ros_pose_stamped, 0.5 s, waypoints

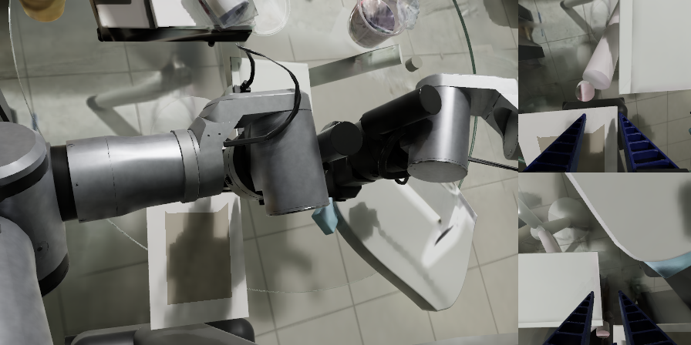R 287 -165 35, 0 8 -100, -100 -1 0, 34. L 278 -29 37, 13 -10 -99, -1 -99 10, 44. Camera 147 195 720, 19 -37 -91, -8 -93 36
right_pose: {position: {x: 0.2871, y: -0.1654, z: 0.0345}, orientation: {x: -0.708, y: 0.705, z: 0.026, w: 0.029}}
right_gripper: {position: 0.0336}
left_pose: {position: {x: 0.2777, y: -0.0290, z: 0.0367}, orientation: {x: 0.997, y: -0.001, z: 0.065, w: 0.052}}
left_gripper: {position: 0.0443}

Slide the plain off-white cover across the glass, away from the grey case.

right_pose: {position: {x: 0.3191, y: -0.2035, z: 0.0291}, orientation: {x: -0.707, y: 0.706, z: 0.024, w: 0.024}}
right_gripper: {position: 0.0345}
left_pose: {position: {x: 0.3108, y: -0.0566, z: 0.0319}, orientation: {x: 0.997, y: 0.004, z: 0.068, w: 0.042}}
left_gripper: {position: 0.0430}
